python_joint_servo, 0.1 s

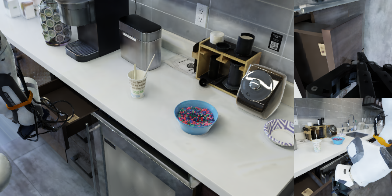R joints 39 20 -12 -134 -110 167 63, 471 261 -42, 55 1 -84, -80 31 -52, 0. Camera -214 -676 884, 69 42 -59, 52 -85 0
arm.servo_j([0.682, 0.356, -0.208, -2.342, -1.920, 2.923, 1.104])
arm.gripper.move(0.000)

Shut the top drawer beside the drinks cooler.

arm.servo_j([0.653, 0.533, -0.181, -2.183, -2.138, 2.907, 1.248])
